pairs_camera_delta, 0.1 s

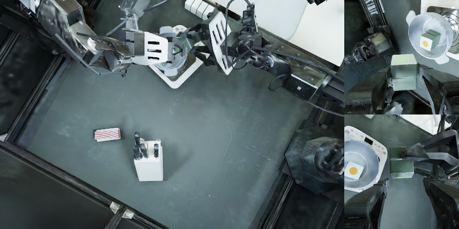R 7 -155 566, 68 -23 70, 74 24 -63, 51. L 39 -182 588, -68 -35 65, 41 55 72, 36. Camera 778, 0 -9 -100

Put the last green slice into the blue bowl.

R: position x=+8 y=-5 z=+16 rotation rx=+0.1 ry=-0.5 rz=-0.3 grip=-1 | L: position x=+0 y=+0 z=+0 rotation rx=+0.1 ry=+0.0 rz=+0.0 grip=-36
